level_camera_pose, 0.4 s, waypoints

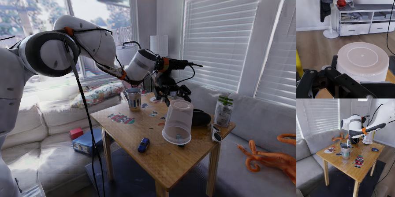R 113 228 488, 27 31 -91, -95 -6 -30, 84. Camera 399, -1 39 92, 100 2 0
R528557372527531409405494470084

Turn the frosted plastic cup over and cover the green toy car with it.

R530555373524525406403500475044
